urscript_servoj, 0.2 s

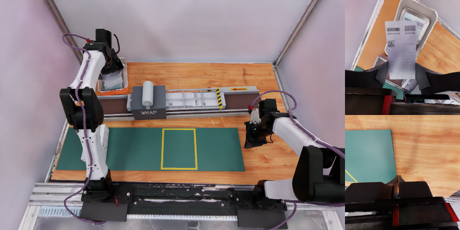R joints -1 81 44 -42 -9 -1, 223 -280 39, 18 16 -97, 3 -99 -16, 3. L joints 3 127 122 -54 -18 -26, 525 368 146, 47 33 -82, 56 -83 -2, 79. Camera -111 20 855, 50 4 -86, 5 -100 -2
servoj([-0.0141, 1.4122, 0.7699, -0.7309, -0.1641, -0.0164]) # right
rq_move(247) # right
servoj([0.0448, 2.2246, 2.1377, -0.9390, -0.3105, -0.4495]) # left
rq_move(19) # left

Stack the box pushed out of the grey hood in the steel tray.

servoj([0.0924, 2.3015, 2.2633, -0.9104, -0.1416, -0.1954]) # left
rq_move(57) # left
